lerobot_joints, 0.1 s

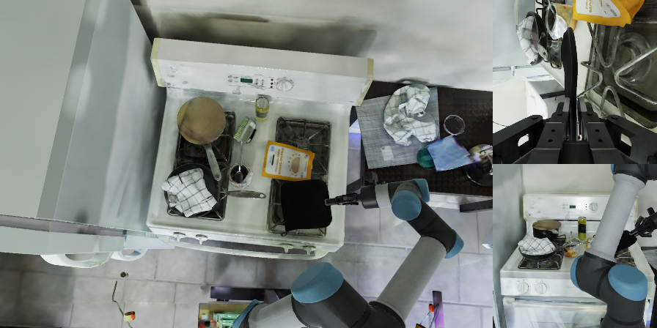R joints -222 -60 84 -60 -58 -69, 521 -113 335, -15 85 -51, 9 -50 -86, 7. Camera 351 165 1597, 21 2 -98, 10 -99 0
{"j1.pos": -222.1, "j2.pos": -60.0, "j3.pos": 83.7, "j4.pos": -60.1, "j5.pos": -58.0, "j6.pos": -68.8, "grip.pos": 8}

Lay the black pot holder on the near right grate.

{"j1.pos": -222.5, "j2.pos": -57.5, "j3.pos": 84.4, "j4.pos": -60.3, "j5.pos": -57.6, "j6.pos": -70.3, "grip.pos": 0}
